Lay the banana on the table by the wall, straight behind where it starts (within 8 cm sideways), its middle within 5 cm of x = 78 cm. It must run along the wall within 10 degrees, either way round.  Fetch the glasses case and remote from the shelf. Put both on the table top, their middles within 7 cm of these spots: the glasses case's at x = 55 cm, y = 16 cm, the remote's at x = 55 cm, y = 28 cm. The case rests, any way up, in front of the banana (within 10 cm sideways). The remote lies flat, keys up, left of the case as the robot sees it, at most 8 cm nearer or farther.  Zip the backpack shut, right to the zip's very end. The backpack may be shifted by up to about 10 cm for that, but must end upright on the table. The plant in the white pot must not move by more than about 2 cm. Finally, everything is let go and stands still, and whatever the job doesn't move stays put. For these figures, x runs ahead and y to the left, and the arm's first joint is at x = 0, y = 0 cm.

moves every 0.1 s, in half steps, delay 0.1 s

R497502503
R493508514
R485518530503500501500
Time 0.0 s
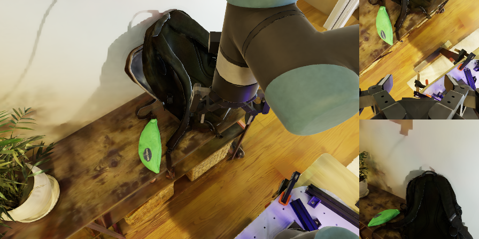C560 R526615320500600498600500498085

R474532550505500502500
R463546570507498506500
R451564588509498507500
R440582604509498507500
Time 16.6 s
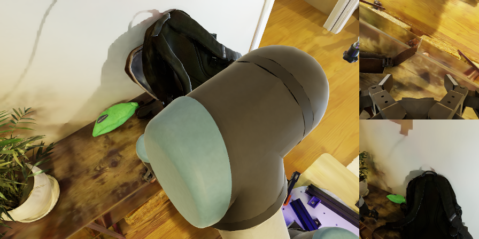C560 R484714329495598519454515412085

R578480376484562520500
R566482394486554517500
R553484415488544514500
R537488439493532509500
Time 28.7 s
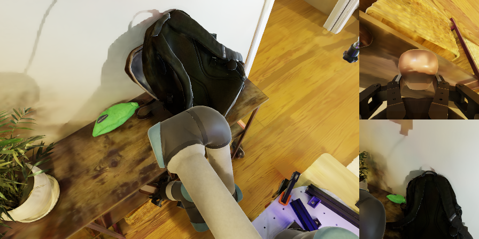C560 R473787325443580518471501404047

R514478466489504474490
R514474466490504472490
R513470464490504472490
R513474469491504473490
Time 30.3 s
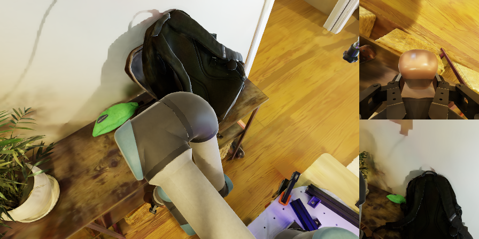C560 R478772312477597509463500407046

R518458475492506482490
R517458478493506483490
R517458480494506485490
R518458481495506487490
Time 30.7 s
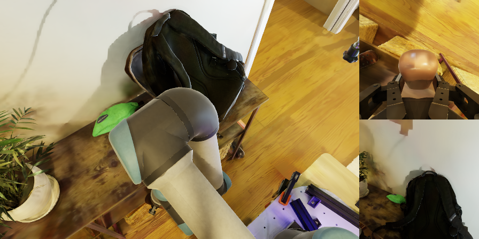C560 R480767310483598507461500408046

R518456481495506487490
R518456481495506487490
R516456482495506487490
R516456482495506487490
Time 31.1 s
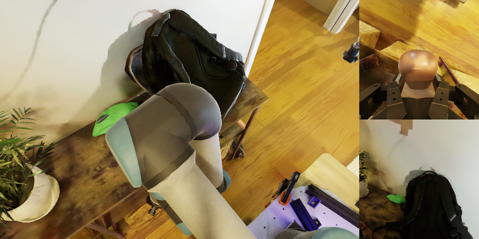C560 R482761308488599505458500409046

R516456482493506490490
R517456484494504492490
R518456486495504493490
R516454487497504493490
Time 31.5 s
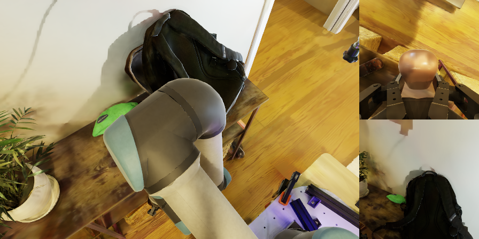C560 R483756307492600504456500410046

R517454488498504494490
R517454488498504494490
R517454488498504494490
R517454488498504494490
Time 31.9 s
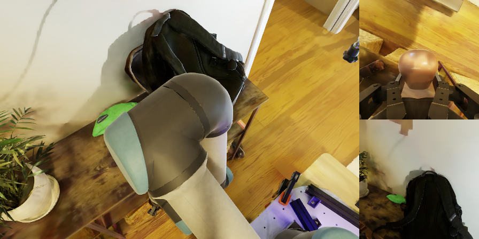C560 R485750306494600503455500411046

R517456488498504494490
R516454491
R516454491499504498490
R515454494
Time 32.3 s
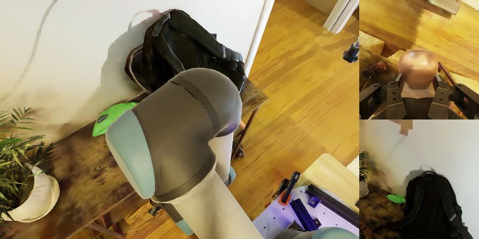C560 R486744305496600503454500411046

R515454494
R516454496500504500490
R516454496
R516454496501504502490
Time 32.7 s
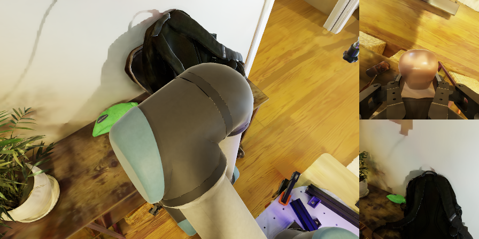C560 R488739304495600503453500412046

R516454496
R514454496501504502490
R511454500502504504490
R509452501502504504490
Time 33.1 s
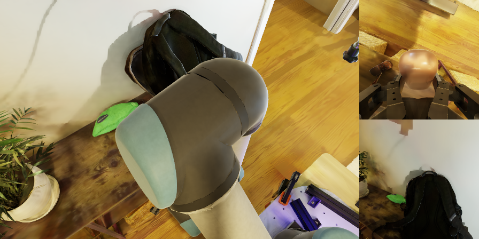C560 R489733304494600504451501413046

R510452502502504506490
R510452502502504506490
R510452502502504506490
R508452503502504506490
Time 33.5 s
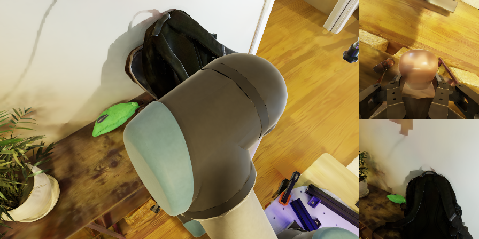C560 R490727305492600505450501413046

R508454503502504506490
R503456507503506507490
R498458512504506509490
R494458516505508511490
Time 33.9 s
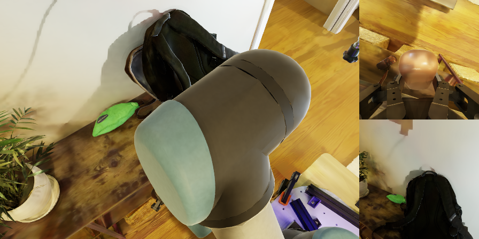C560 R490721305489599507449500414046

R489458520507508510490
R487458521507508512490
R485458521507508512490
R486458523508508514490
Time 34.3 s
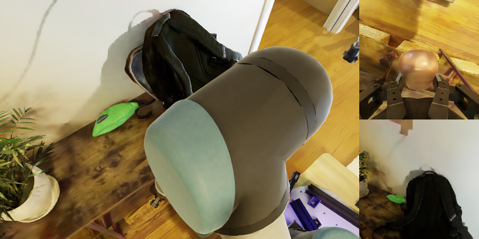C560 R489716308485598510446500416046

R488468518507506510490
R483474522507508512490
R480482524507508512490
R473484529510510513490
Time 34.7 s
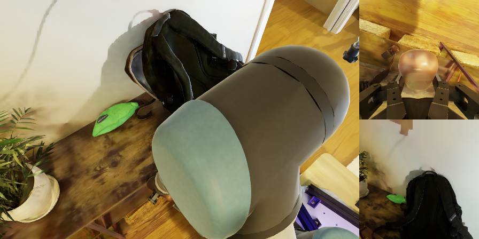C560 R487712310480597513444500417046

R470486532511510515490
R467488536511512515490
R467490536511512515490
R466496536512512517490
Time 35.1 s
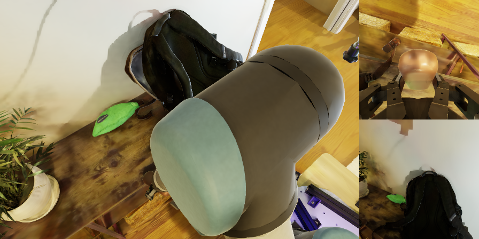C560 R484710314475595519440500420046

R464500537513510516490
R464502537513510516490
R464504537514510518490
R464506537514510518490
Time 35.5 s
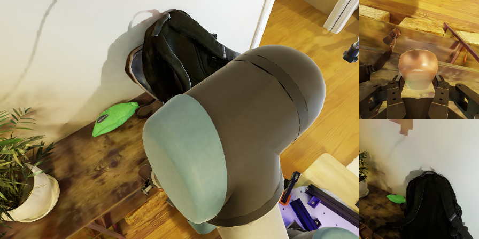C560 R480709318470592525437500422046

R468506531513510514490
R468510531513510514490
R468512531513510516490
R467514534515510515490
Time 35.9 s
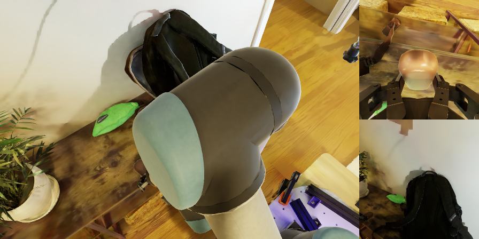C560 R476709322465588531434500425046

R465514535516510517490
R465514535516510517490
R472512527513508514490
R474516526513508514490
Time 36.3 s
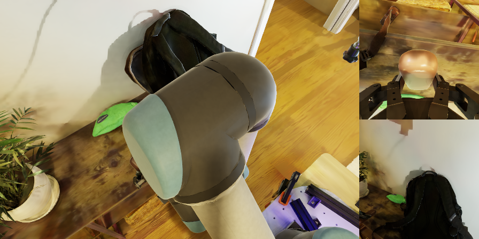C560 R472711326460583538431500428046

R474518526514508513490
R472522527514508513490
R469524530515508515490
R469526530515510515490
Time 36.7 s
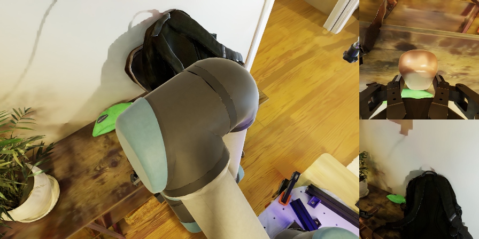C560 R469712329457579544428500430046

R474524526514508513490
R477528523514508512490
R480534519511506511490
R482540519511506511490
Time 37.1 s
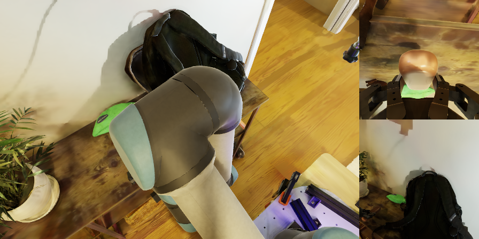C560 R465715333454573551426500433046

R482544519511506511490
R484546518511506511490
R485544515510506509490
R486540513507504506490
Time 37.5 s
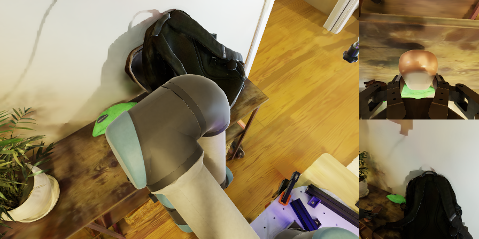C560 R463719335452568555425500434046

R488536512506502504490
R491530508
R492524508
R495518504500500500539
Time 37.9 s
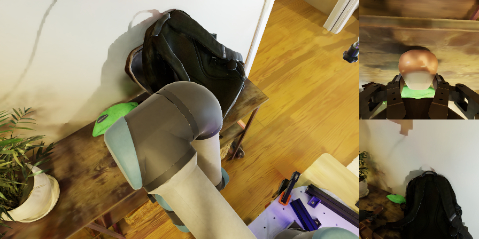C560 R462723337451566557424500435046

R496514502500500500539
R498510501500500500539
R500508500499500498539
R499508498499500498536
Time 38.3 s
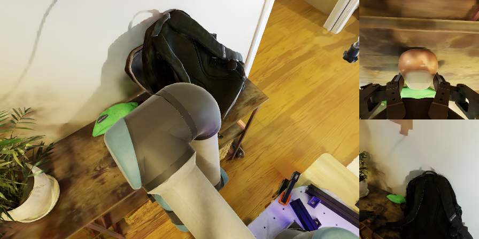C560 R461724337451565558424500435056

R501506497499500498521
R501506497499500498507
R501506497
R502504499
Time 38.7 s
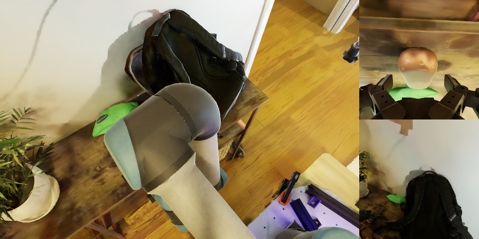C560 R461724337451566558424500435085

R500504500
hold
hold
hold
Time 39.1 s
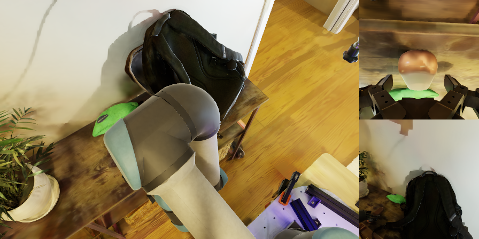C560 R461725337452566557424500435085

hold
R505488496
R509478490497500499500
R512468486495500498500
R514460483494500496500
R516456482494500496500
R516454480494500496500
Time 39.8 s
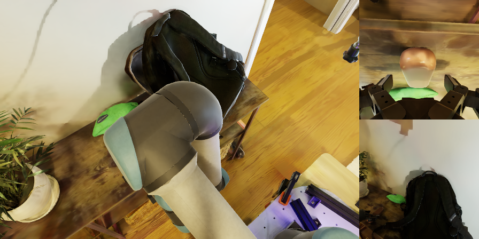C560 R462722336452568556424500435085

R517452480494500496500
R517452480494500496500
R513460484494500496500
R511472489
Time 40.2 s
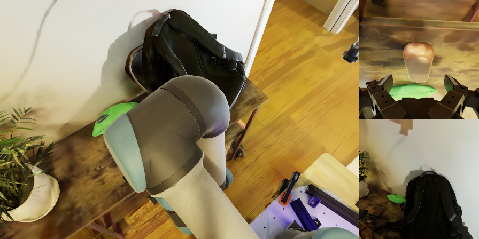C560 R464717333454570555424500435085

R506482493
R503488497
R501492497
R500494500
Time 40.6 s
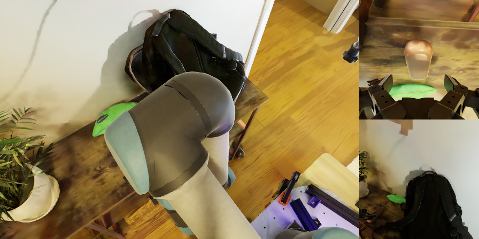C560 R465715332455571553424500435085

R500494500
R500496500
hold
hold
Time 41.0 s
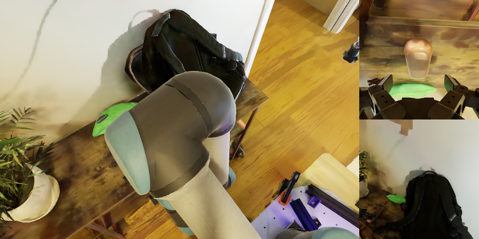C560 R465714332455571553424500435085

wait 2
R502500499
R511500495495502493500
R524498490488502488500
R542496480478502479500
R562494467470500469500
R581492450461500464500
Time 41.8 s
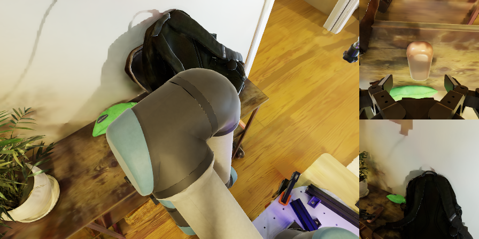C560 R468714331458575550423500436085

R599492432455500460500
R614490415452500458500
R623488400450500458500
R624486393450500460500
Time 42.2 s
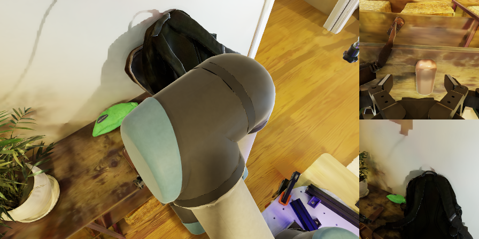C560 R478713324471589536423501436085

R618486393455500465500
R602486402461500471500
R578490423471500478500
R553492447481500486500
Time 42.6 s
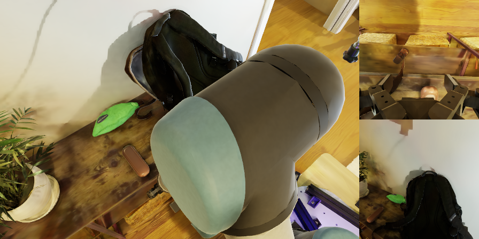C560 R492711312485597519423501436085

R532496467488500492500
R516498482494500496500
R508500492
R503500497
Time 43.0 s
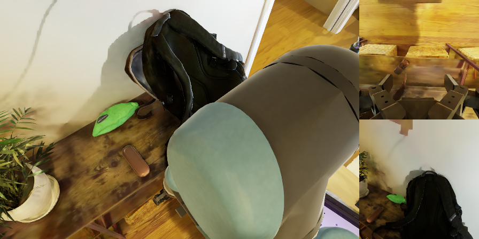C560 R497711307489599513423500436085

hold
hold
hold
R499506503
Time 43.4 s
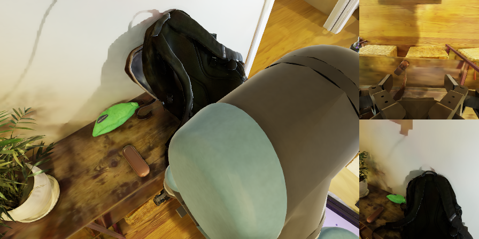C560 R498711307490599512423500436085

R491522510497502499500
R483548522497508499500
R474580535495514498500
R468616546495520498500
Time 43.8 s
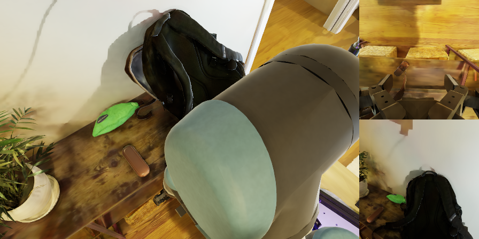C560 R497713308490599511423500437085

R465652550494526496500
R468686548492530497500
R474714541492532497500
R486736528491534495500
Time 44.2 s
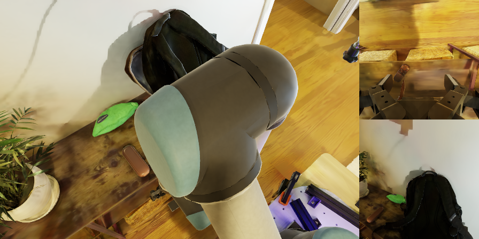C560 R493729313493599509417499444085

R497746514491534495500
R510748498493534494500
R522738484493532494500
R528714475496528495500
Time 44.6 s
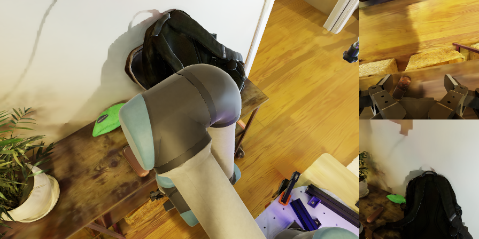C560 R492758315496600505410499456085

R531680470497524497500
R526636474497518497500
R518588481499512498500
R511552489500508500500
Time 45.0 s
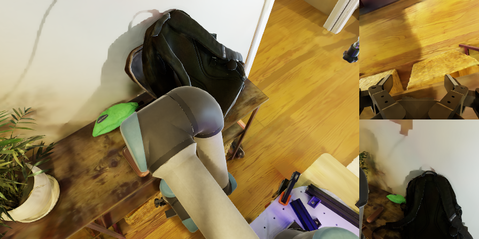C560 R495780312499600503406500465085

R507528495
R502514499
R501508502
R499506503
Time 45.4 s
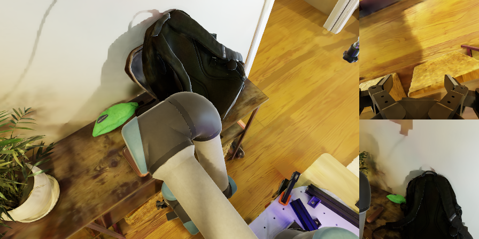C560 R497784311499600503405500468085

R499504503
hold
hold
R497506514506502499500
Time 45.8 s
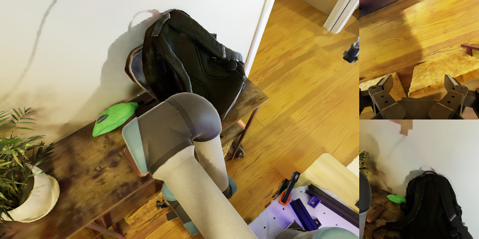C560 R496785311499600503405500468085

R490524552523506499500
R478544601545514498500
R468560649570524501500
R463564679589534505500
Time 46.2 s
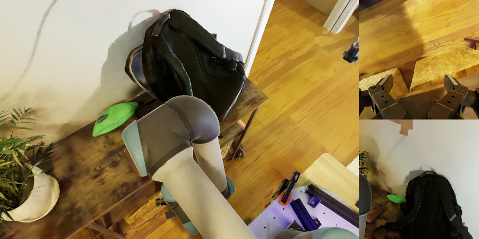C560 R495788317499599512404503471085

R465554684601542513500
R475538667604546519500
R487520634594544523500
R495508591574536521500
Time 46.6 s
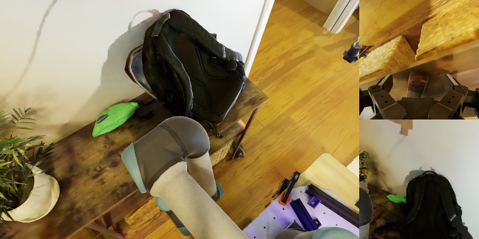C560 R491795339500587549401507488085

R499500555550526516500
R501498528529514512500
R501498513516508506500
R500498504508502503500
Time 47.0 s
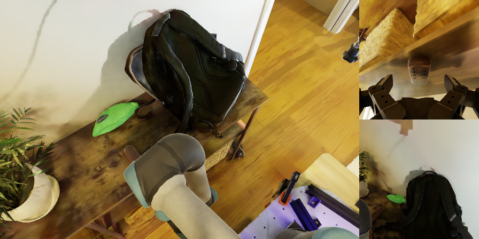C560 R491796347502572569400501502085

hold
hold
hold
hold
